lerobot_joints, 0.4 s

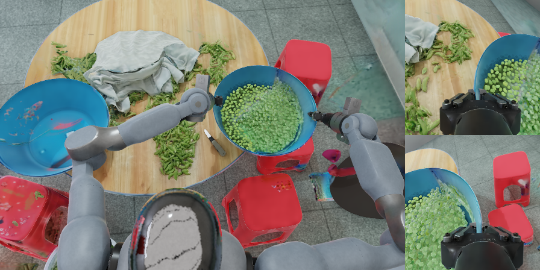R joints 6 19 -47 75 103 -40 1, 629 -456 127, 60 22 -77, -2 -96 -29, 11. L joints -11 -72 46 -81 -121 27 -60, 658 -73 147, 56 -26 -78, -16 -97 21, 9. Camera -28 -30 1206, 44 1 -90, 6 -100 2
{"right_j1.pos": 6.3, "right_j2.pos": 19.0, "right_j3.pos": -46.7, "right_j4.pos": 75.4, "right_j5.pos": 102.6, "right_j6.pos": -40.0, "right_j7.pos": 1.2, "right_grip.pos": 10, "left_j1.pos": -10.7, "left_j2.pos": -72.1, "left_j3.pos": 45.6, "left_j4.pos": -80.9, "left_j5.pos": -121.3, "left_j6.pos": 26.6, "left_j7.pos": -59.9, "left_grip.pos": 9}

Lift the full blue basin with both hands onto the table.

{"right_j1.pos": 10.3, "right_j2.pos": 28.5, "right_j3.pos": -49.9, "right_j4.pos": 65.8, "right_j5.pos": 100.1, "right_j6.pos": -40.2, "right_j7.pos": -1.7, "right_grip.pos": 0, "left_j1.pos": -12.0, "left_j2.pos": -71.4, "left_j3.pos": 47.5, "left_j4.pos": -74.3, "left_j5.pos": -120.3, "left_j6.pos": 26.6, "left_j7.pos": -54.5, "left_grip.pos": 0}
